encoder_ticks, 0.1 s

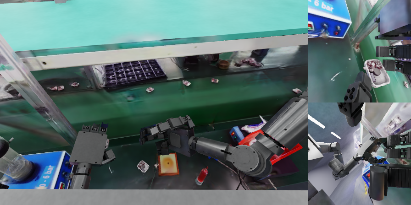R joints -19 80 125 107 -26 -59 56, 311 20 293, -24 90 36, -17 -40 90, 73, tips -59 -51 145, -80 -134 144, -56 -154 142, -6 -90 64. L joints -56 -85 -46 126 109 -38 116, 330 226 184, 19 11 -98, 89 41 22, 32, tips -56 87 124, -65 137 125, -32 136 121, -11 105 32. Torso joints 88. Base. Camera 59 2 755, 66 1 -75, 0 -100 0
1833,2957,3475,3268,1753,1376,2681,73,-59,-51,145,-80,-134,144,-56,-154,142,-6,-90,64,1413,1076,1527,3480,3286,1614,3371,32,-56,87,124,-65,137,125,-32,136,121,-11,105,32,88,0,0,2048

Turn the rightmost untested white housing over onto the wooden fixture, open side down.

1833,2957,3475,3268,1753,1376,2681,76,-59,-51,145,-79,-133,144,-56,-153,142,-6,-90,64,1412,1076,1527,3480,3286,1614,3371,31,-56,86,125,-65,136,125,-32,135,121,-11,105,32,88,-1,9,2061
